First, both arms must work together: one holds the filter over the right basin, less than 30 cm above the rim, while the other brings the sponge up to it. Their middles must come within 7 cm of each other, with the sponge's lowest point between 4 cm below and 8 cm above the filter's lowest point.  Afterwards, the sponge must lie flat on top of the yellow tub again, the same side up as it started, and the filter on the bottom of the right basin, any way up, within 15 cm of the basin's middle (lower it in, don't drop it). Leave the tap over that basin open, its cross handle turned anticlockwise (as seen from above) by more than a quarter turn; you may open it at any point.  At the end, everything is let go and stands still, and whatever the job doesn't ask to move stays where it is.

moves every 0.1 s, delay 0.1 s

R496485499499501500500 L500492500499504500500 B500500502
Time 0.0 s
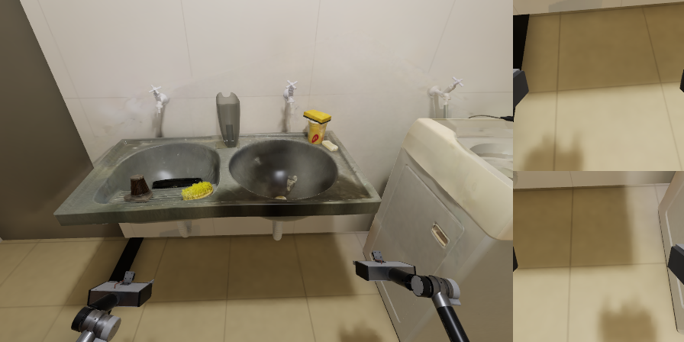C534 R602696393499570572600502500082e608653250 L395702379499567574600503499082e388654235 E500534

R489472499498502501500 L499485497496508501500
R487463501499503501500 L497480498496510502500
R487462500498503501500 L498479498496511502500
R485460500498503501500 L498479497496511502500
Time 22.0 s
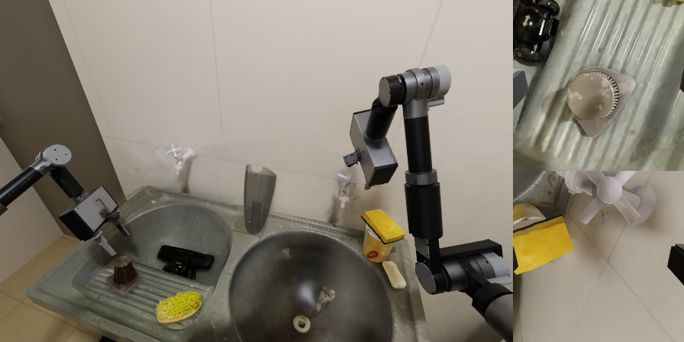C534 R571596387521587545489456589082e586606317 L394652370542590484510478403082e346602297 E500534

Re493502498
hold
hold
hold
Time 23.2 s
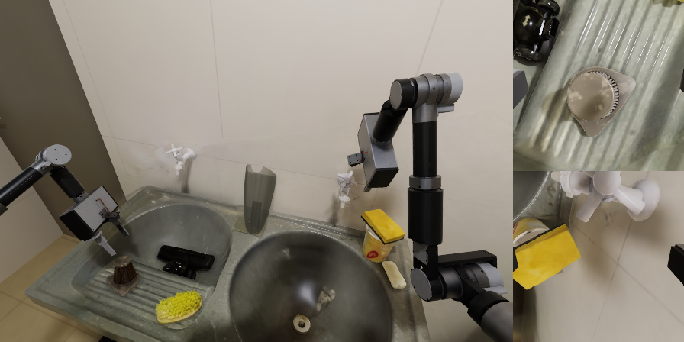C534 R575601388512589544515454588082e583611314 L394652370542590484510478403082e346602297 E500534

R522531502500529526500e493520485
R526536500499532527500e493521483
R531541498497534527500e493521482
R532543495496533525500e494520482
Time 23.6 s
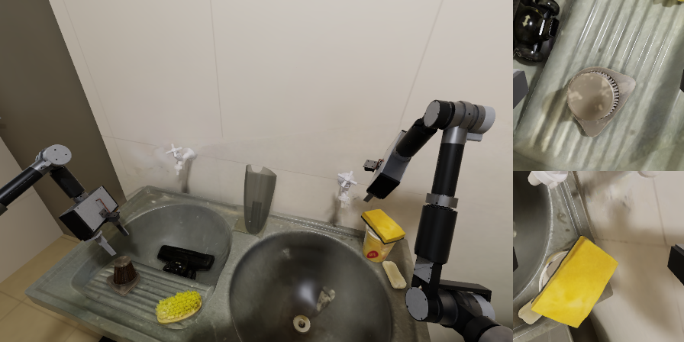C534 R584613389499591542562468571082e581618308 L394652370542590484510478403082e346602297 E500534

R531542492496531522500e495518483
R528538491495527518500e496515485
R522531492496521513500e497511489
R513519494498513507500e498507493
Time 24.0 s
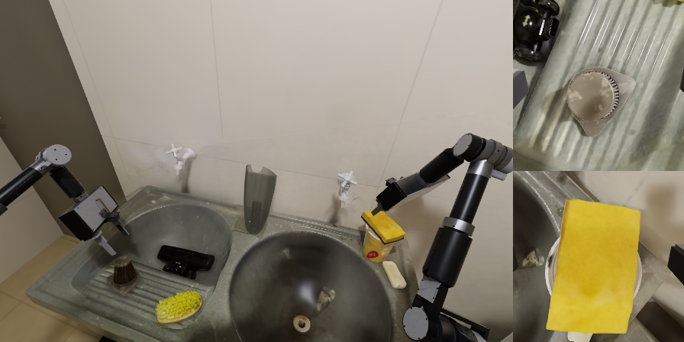C534 R598630386489591539594497535082e579625302 L394652370542590484510478403082e346602297 E500534

R505508497499504503500e499503497
hold
hold
hold
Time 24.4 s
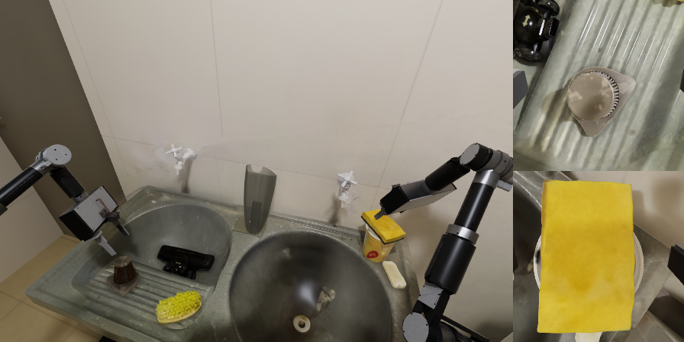C534 R599632385488591539595499531082e578626300 L394652370542590484510478403082e346603297 E500534

hold
L498511501e501503499
L492531501e502508496
L490535500e502509496
L495519499e502505498
L499504500
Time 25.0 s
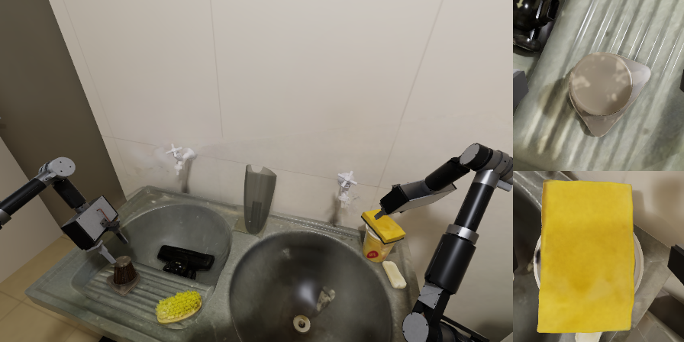C534 R599632385488591539595499531082e578626300 L391663370541590484511477403082e346605295 E500534

hold
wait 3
R498505500499501500500 L501506499
R497511501 L502512498
R497508500 L501508498
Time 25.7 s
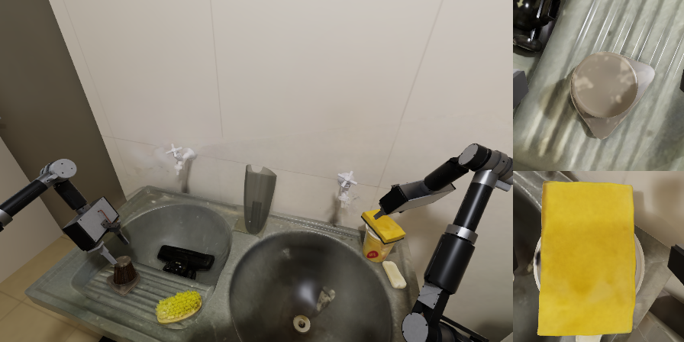C534 R598634385488591539595499531082e578627300 L391664370541590484510478403082e346606295 E500534

R498509500 L500508498500501500495
R498511501500501499500e506509493 L500512498500501500495
R498508500e509508494 L501508498
R500509499 L500508497500500500491
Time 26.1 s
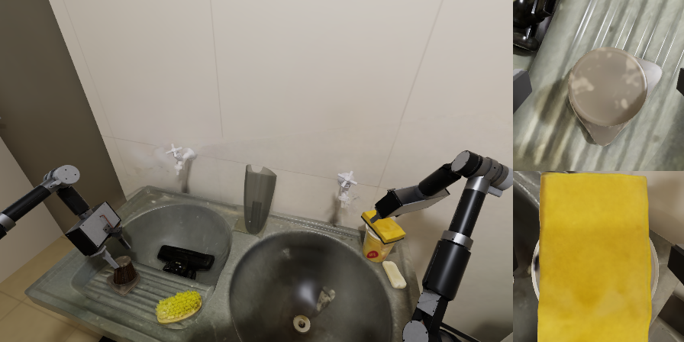C534 R597637385488591539595500530082e578629298 L391668370541590484510478403078e347607294 E500534

R500512500 L499512497500500500491
R500509499 L499509498
R500509499 L499508498500500500492
R500512500 L499511497500500500492
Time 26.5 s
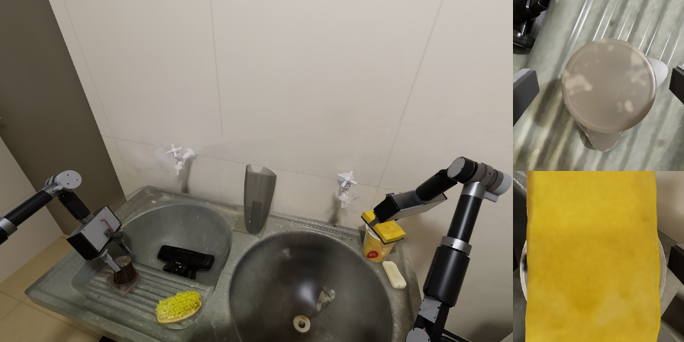C534 R598641385489592539596499530082e579631295 L391672369541590484509478403068e347609293 E500534

R500508500500500500477e506506495 L500508497499500500473
R500502500500500500477e507503498 L500502499500500500475
R501500500500500500491 L500500500500500500491
L500500500500500500491
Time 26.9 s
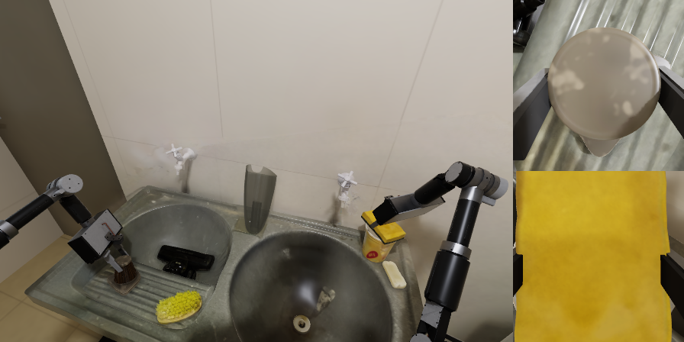C534 R597644386489591539595499530061e581633294 L391674368541590484509478403049e347610293 E500534

L500499500500500500491
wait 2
R500495500 L500490500
R500489500 L500480500
R501482499 L501468501501499500490
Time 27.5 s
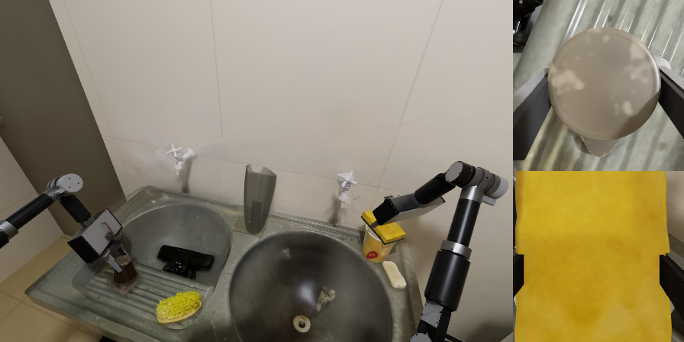C534 R597642385488592538595500530061e581632295 L391671368541590483509478403049e346609293 E500534

R501478498 L502460501502499500490
R502473491 L506454500506499499490
R502471484 L511450499509499497490
R503472482 L513452498511499497490
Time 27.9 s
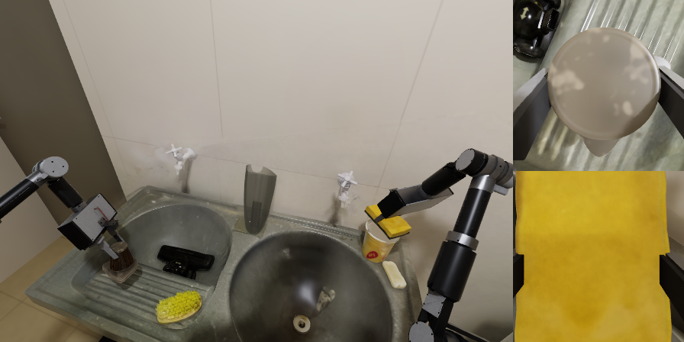C534 R598632381488592538595500530061e582629299 L394652368543590491510485402049e342605291 E500534

R503473481e509495507 L514455499512498497490
R503477484e509495507 L511463498510499497490
R504481487 L509469498508499498490
R502489493 L505483499504499499490
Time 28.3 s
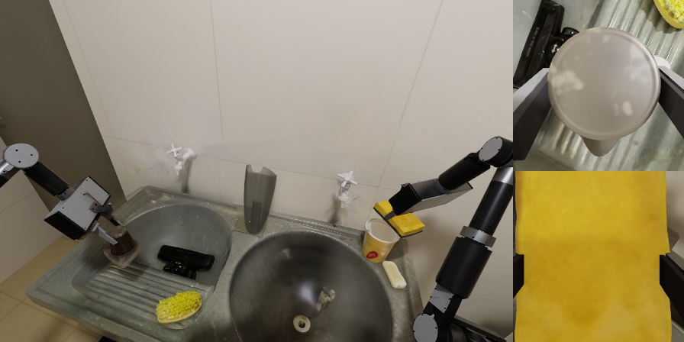C534 R599623374488592538595500530061e584628301 L400636367547588505512499401049e338604287 E500534

R501496499 L501495500
hold
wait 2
L506502500e503502502
L523509502499499500490e513508508
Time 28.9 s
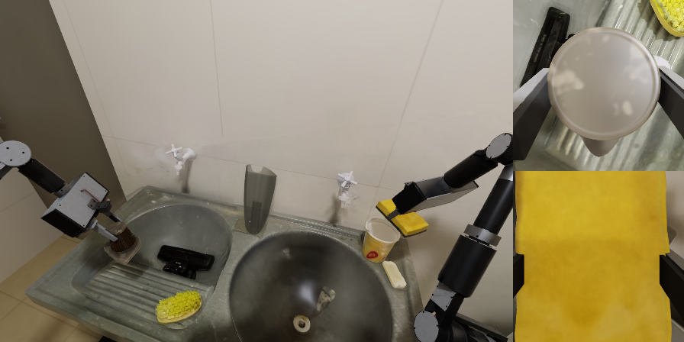C534 R599622373488591539595500530061e585627301 L400634367547588506512500401049e338605287 E500534

L547518504497498500490e526515516
L572524503496497500490e540520523
L592524500496497500490e553524527
L610519495498498500490e565524528
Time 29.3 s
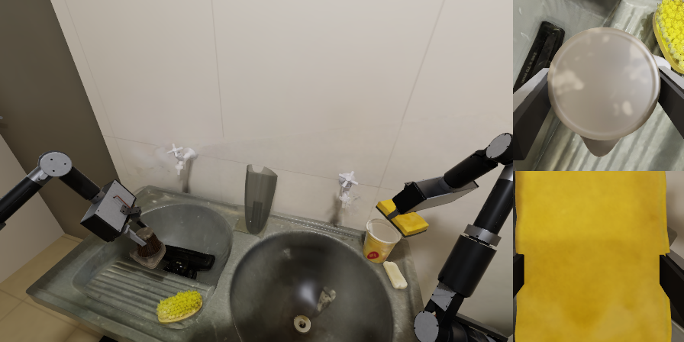C534 R599622374488591539595500530061e585627301 L427644369546589504518495402049e354612295 E500534

L623511489500498499490e574522527
L632500480501499497490e580518523
L634488472503499496490e583512519
L630476465504499494490e583506514
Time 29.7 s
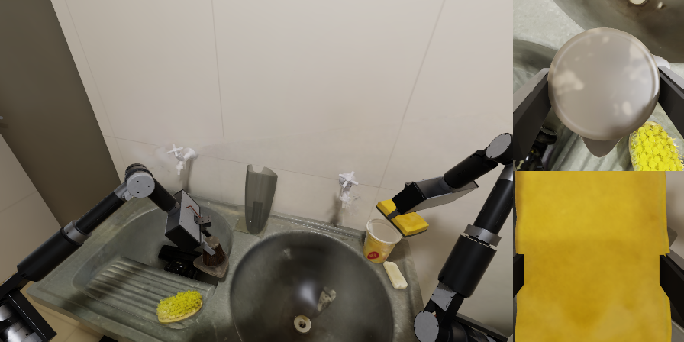C534 R599622373488591539595500530061e585627301 L480646363548588507523496403049e384620305 E500534

L621467460505499493490e578501508
L606462458505500492490e570496504
L586462460505500492490e558494500
L562468468504500494490e544494498
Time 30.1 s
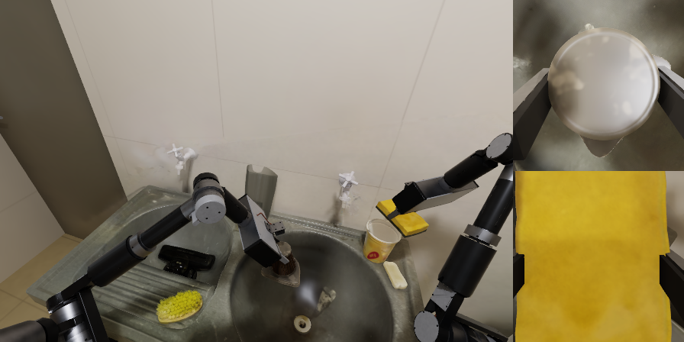C534 R599622373488591539595500530061e585627301 L525631348557581515525500403049e411620308 E500534

L536480479502501496490e526496498
L514491492e510498499
L503498499
hold
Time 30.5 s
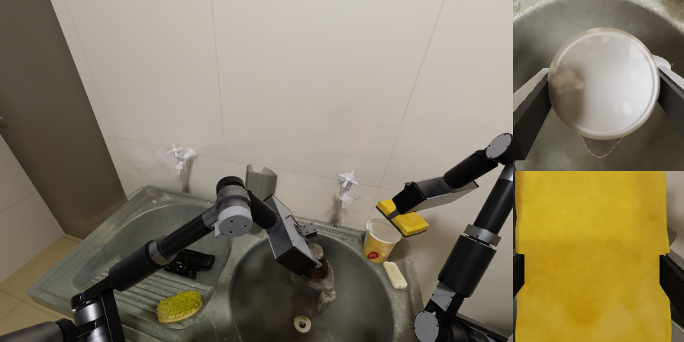C534 R599622373488591539595500530061e585627301 L534626342560578516524501403049e421619308 E500534

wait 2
R496501500500500502500e499500499
R487506499499500506500e497502497
R475511497498499511500e494505493
R463515494497498516500e491508489
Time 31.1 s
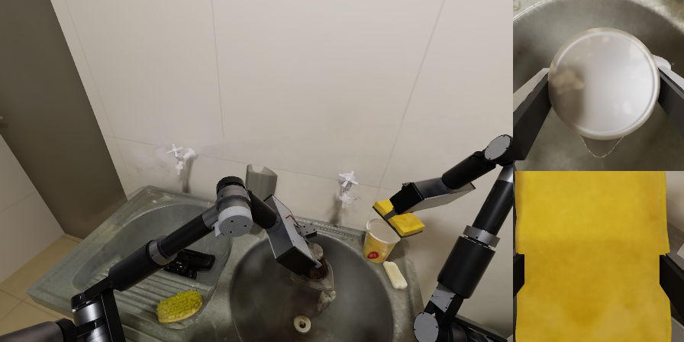C534 R595623373483591538595505530061e584628300 L534626342560579516524501403049e421619308 E500534

R454517491496498521500e488511486
R449516486494498524500e487512483
R447513481492498527500e486513481
R447509478491498529500e485513479
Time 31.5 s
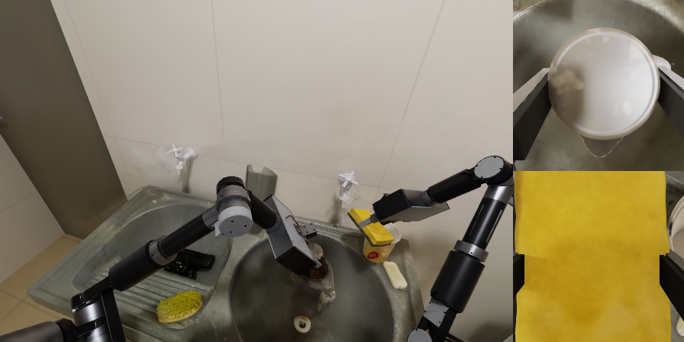C534 R572629368449581530585543531061e578633293 L534626342560579516524501403049e421619308 E500534

R450504475490499530500e484512478
R456498474489499529500e484511478
R463494474489499528500e486510479
R470491475489499526500e487509480
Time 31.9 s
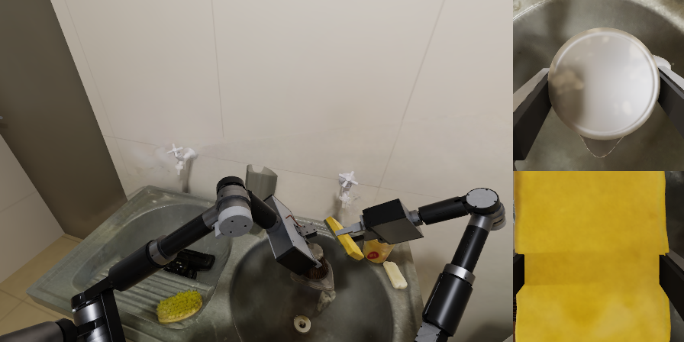C534 R553629357418555518558579523061e572638285 L534626342560579516524501403049e421619308 E500534

R477490477489499523500e488507482
R485490481491499519500e490505485
R491492486494499514500e493504488
R495496492496500508500e496502493
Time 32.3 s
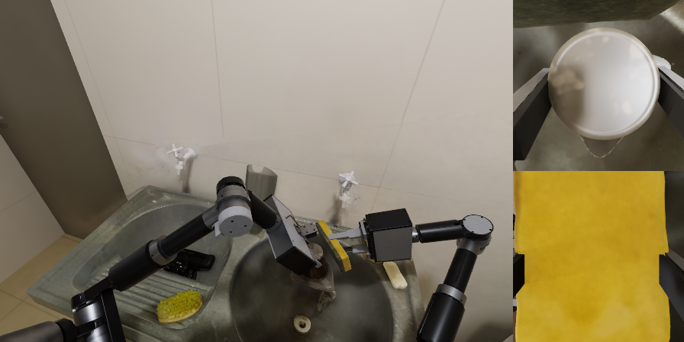C534 R546624349406531511532594512061e569640279 L534626342560579516524501403049e421619308 E500534

R498499497498500503500e498501497
hold
hold
hold
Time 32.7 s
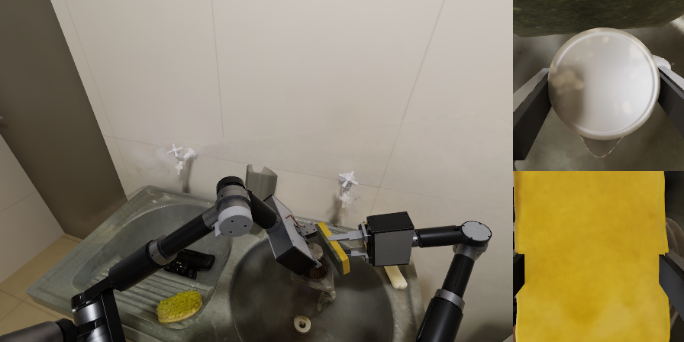C534 R545624348405529510530595510061e568641277 L534626342560579516524501403049e421619308 E500534

hold
R498501499
R496502498
R496502498
R497502499e511509491
R497502499e515511490
R498505498
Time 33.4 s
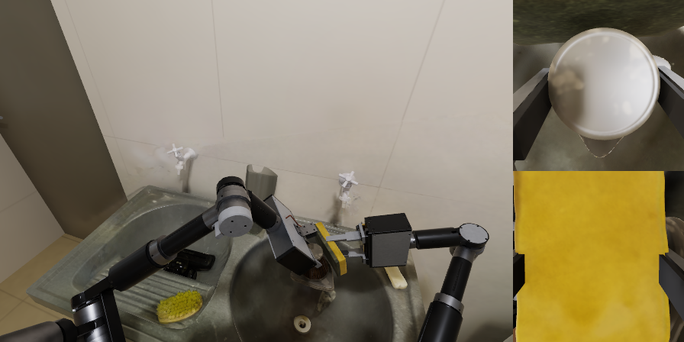C534 R544625347405528511529595510061e569643275 L534626342560579516524501403049e421619308 E500534

R497504499
R497503499
R497502499e510507492
R499502500e514508492
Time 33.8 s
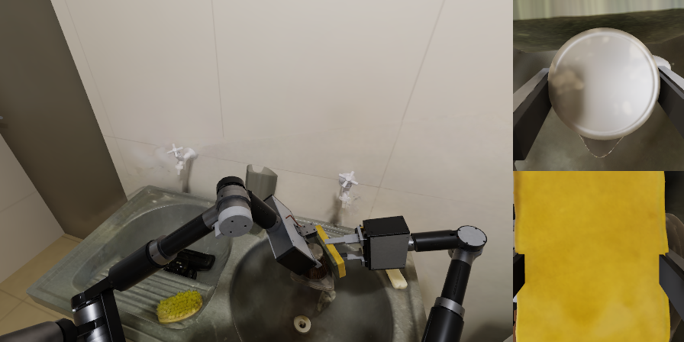C534 R543626347405528510529595510061e571644273 L534626342560579516524501403049e421619308 E500534

R501506499
R501505500
R501504500
R500503500e511505494
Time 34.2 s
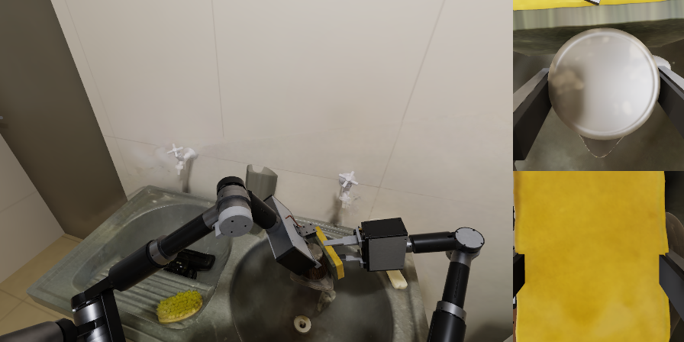C534 R543628347405528510529595510061e575647271 L534626343559579516524501403049e421619308 E500534

Re510505495
R501502499
hold
hold
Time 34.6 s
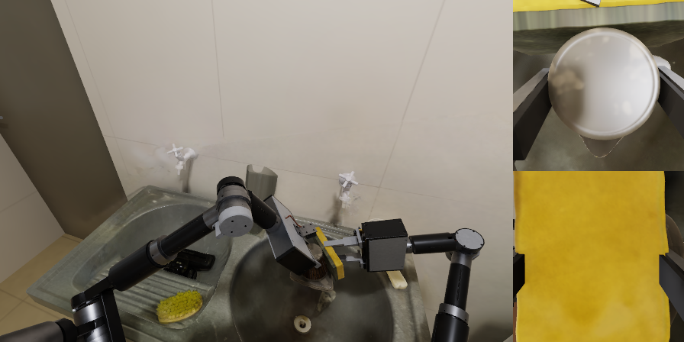C534 R543628347405528511529595510061e577647270 L534626343559579516524501403049e421619308 E500534

R503496501
R505492502
R506490503
R507490503
R504494502e509501501
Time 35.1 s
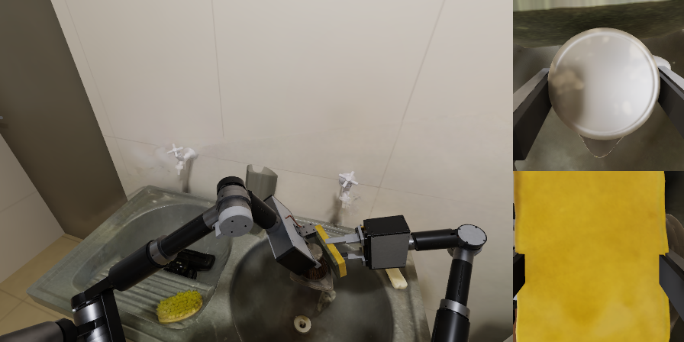C534 R544626347405529510530595510061e578647272 L534626343559579516524501403049e421619308 E500534

R501498500e507502498
hold
hold
hold
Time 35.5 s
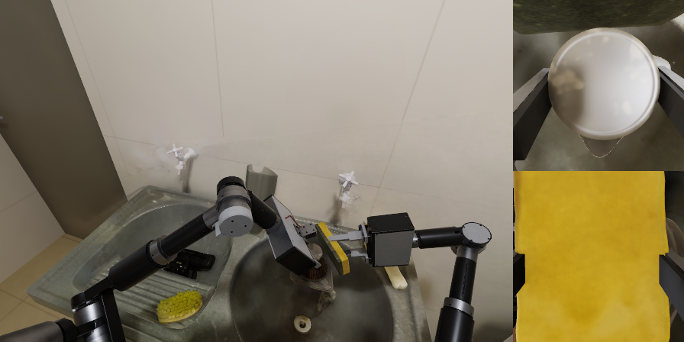C534 R545625348405528511529595510061e580647273 L534626343559579516524501403049e421619308 E500534

R501501502501501499500e500499500
R503504505503501495500e500498503
R504507510504501491500e501496507
R507510515506502488500e502495510
R512512519509502484500e502493512
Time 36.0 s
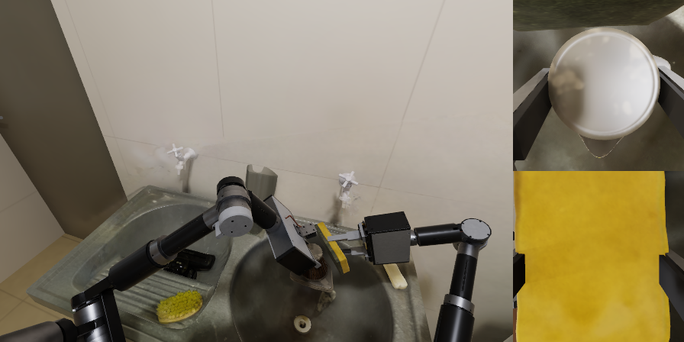C534 R547629352409539514541590515061e580646275 L534626343559579516524501403049e421619308 E500534

R517513522510501481500e502492515
R522512524510501479500e502490518
R528511525510502477500e502489518
R534508525510502476500e503488519
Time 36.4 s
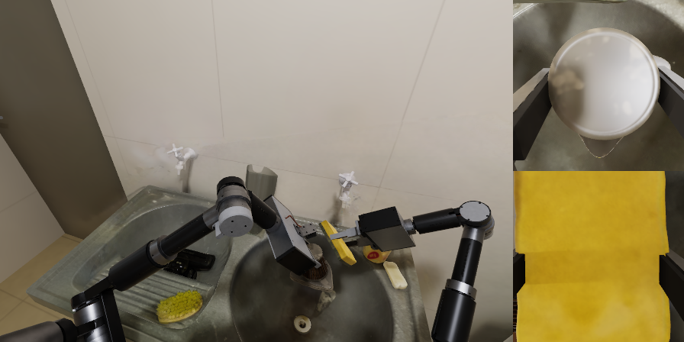C534 R557635362426563524567570526061e581642282 L534626343559579516524501403049e421619308 E500534

R539504525509501475500e503487519
R542500523508501475500e503486520
R544496520507501476500e503487518
R545493516505501477500e503487517
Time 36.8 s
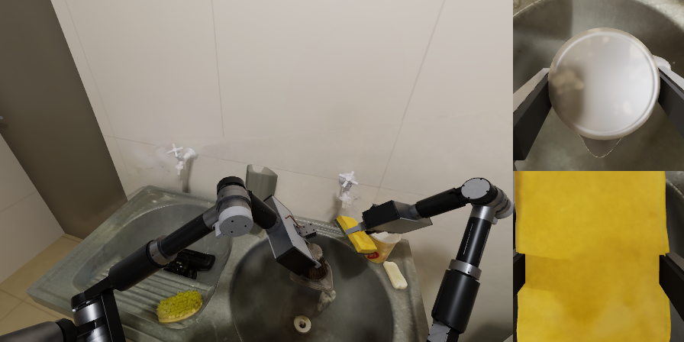C534 R575637372454582534588537531061e582637289 L534626343559579516524501403049e421619308 E500534

R544490512504501479500e502487516
R541487509503501481500e502488514
R536487506502502484500e502489512
R530488503502502488500e502491510
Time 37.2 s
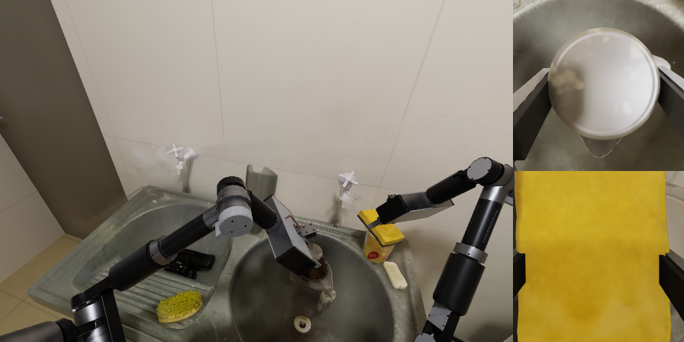C534 R592633376480590538595509531061e583633295 L534626343559579516524501403049e421619308 E500534

R522490502501501491500e501493507
R513493501500500495500e501495505
R504497500e501498502
hold
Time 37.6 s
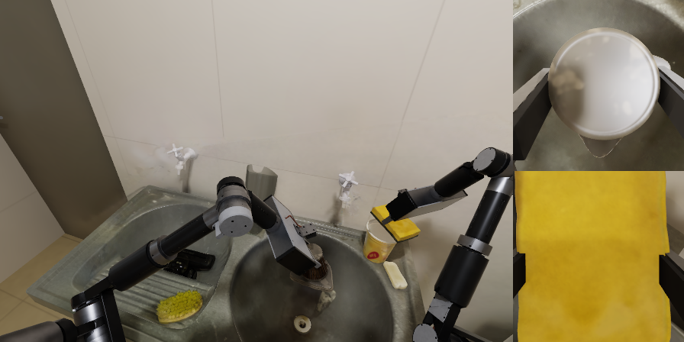C534 R599630376488591539595500530061e583631297 L534626343559579516524501403049e421619307 E500534

hold
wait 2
L502509503e501503497
L506533511498498501490e503511491
L510566518497496503490e506519483
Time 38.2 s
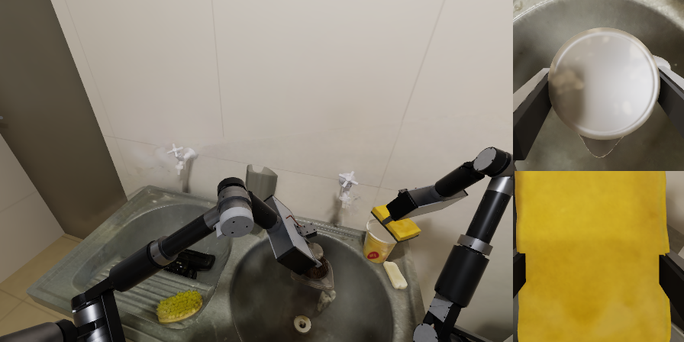C534 R599630376488591539595500530061e584631297 L535629344560579516525501403048e421620306 E500534

L510594519496496505490e508525477
L504614513496498507490e509528472
L497620504497499508490e509527470
L492613493497500509490e509524471
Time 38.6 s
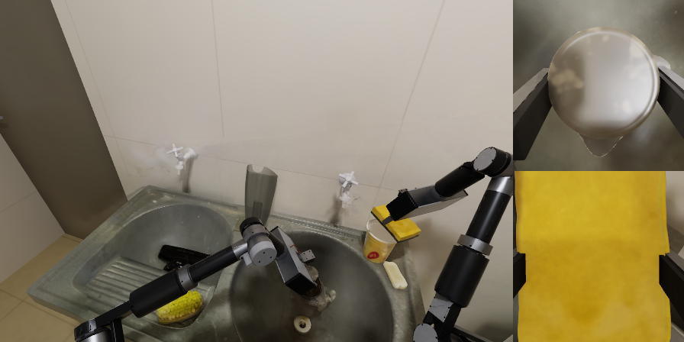C534 R599630376488591539595500530061e584631297 L538669352553583516529499404048e424630297 E500534

L490592486498501508490e508518476
L493556488499501504490e504511484
L497522494e501504494
L500504498
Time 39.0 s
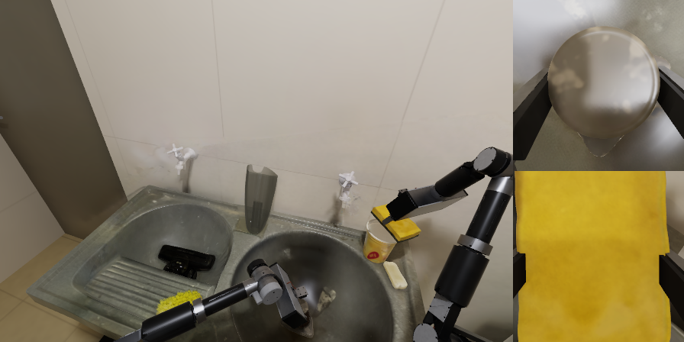C534 R599630376488591539595500530061e584631297 L534702348545588513529499404048e426637289 E500534

hold
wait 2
R500504504 L500502500
R499508508 L501505500
R499507506 L500504500
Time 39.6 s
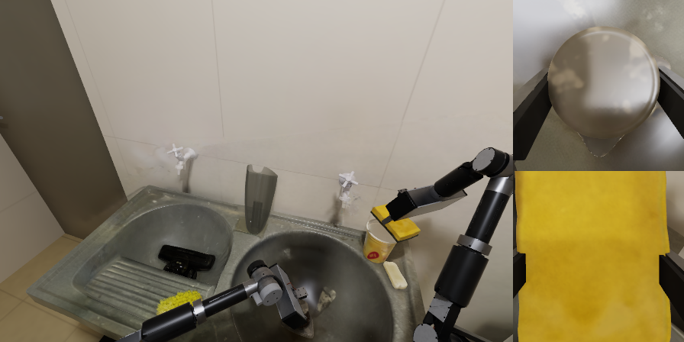C534 R599631378488591539595500530061e583631297 L535703349546588513529500404048e427637288 E500534

R499507506 L500504500e507504491
R499509507 L500505500e508505490
R499508506 L502505498
R499507506 L500504499
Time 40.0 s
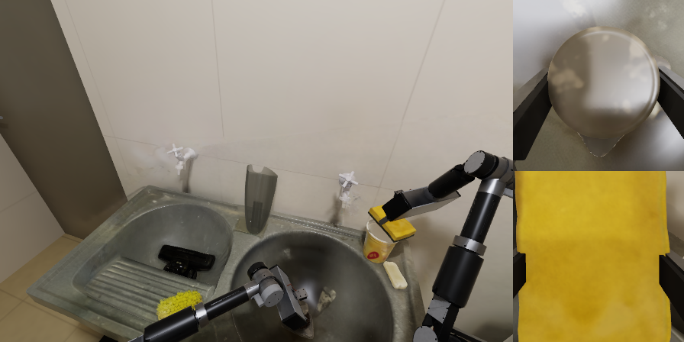C534 R599634380488591539595499530061e583631297 L535705348546588513528500404048e428638286 E500534

R500507506 L500504500
R500506505 L500504500
R499505504 L500503500
R499503503
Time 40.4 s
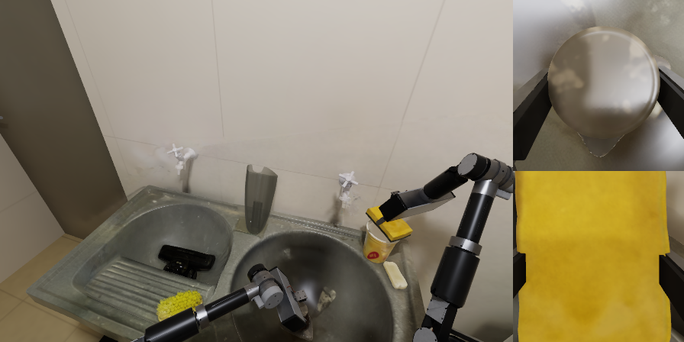C534 R598637383488591539595499530061e583632296 L535706348546588513528500404048e429639285 E500534

R499503502 L500501500e505501496
R500504502e505503498 L500502500e505501495
R500505502e505503497 L501502499
R501505502 L501502500
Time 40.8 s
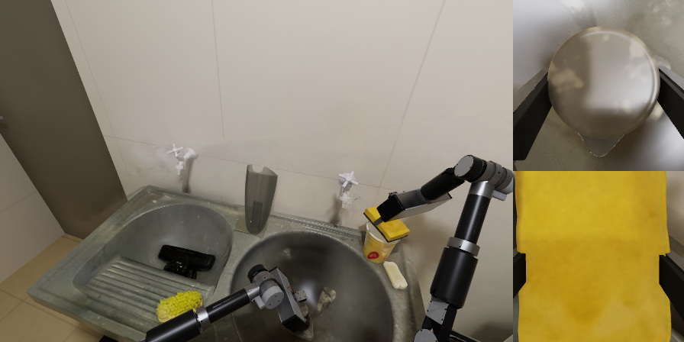C534 R598639384487591539595500530061e584632296 L535707349546588513528500404048e430639284 E500534

R500504502 L500502500
R500503502 L500502500
R500503502
R500502501
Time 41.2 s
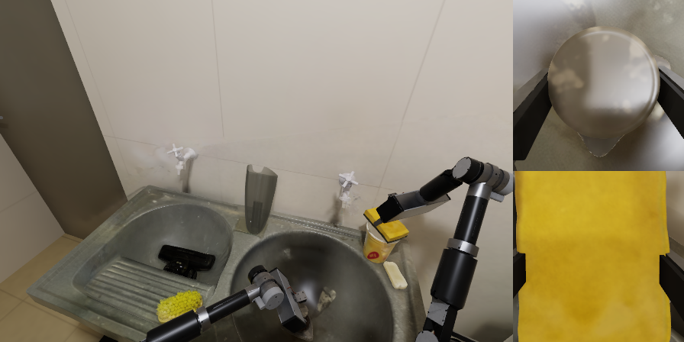C534 R598640384488591539595500530061e584633295 L535708349546588513528500404048e430639284 E500534

R499502500 L500501500
R500503500 L500502500
R500504500 L500502500
R500504500 L500502500
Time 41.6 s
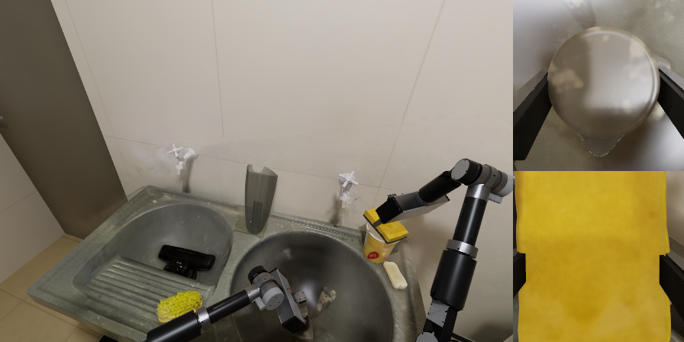C534 R598642385488591539595500530061e584633295 L535709349546588513528500404048e430639284 E500534

R500504500
R500504500 L500502500
R499503500
hold
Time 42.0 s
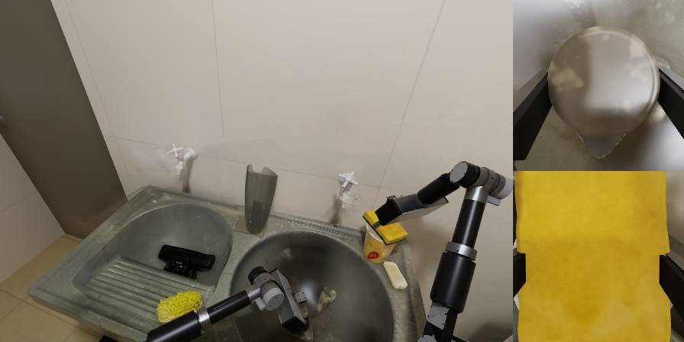C534 R598643385488591539595500530061e584634294 L535709349546588513528500404048e430639284 E500534

hold
hold
hold
R500500500500501499522 L500500500500500500524
R500500500500501499522 L500500500500500500524
